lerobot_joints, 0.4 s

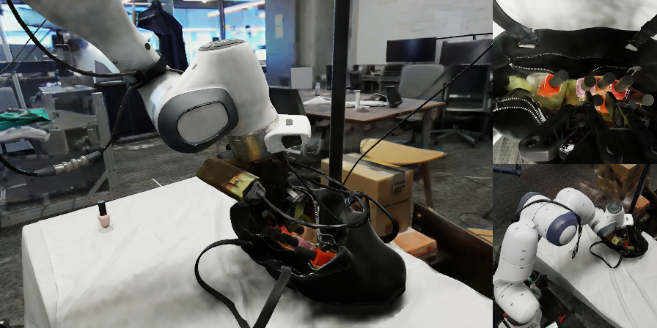R joints 4 29 -6 -115 14 164 -16, 691 -26 114, 35 1 -94, -2 100 0, 24. Camera 319 -477 421, 51 80 -31, 84 -55 -4
{"j1.pos": 4.5, "j2.pos": 28.5, "j3.pos": -6.0, "j4.pos": -115.3, "j5.pos": 14.4, "j6.pos": 164.2, "j7.pos": -16.0, "grip.pos": 28}

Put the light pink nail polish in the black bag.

{"j1.pos": 7.2, "j2.pos": 23.0, "j3.pos": -7.8, "j4.pos": -119.5, "j5.pos": 12.6, "j6.pos": 162.0, "j7.pos": -12.3, "grip.pos": 59}
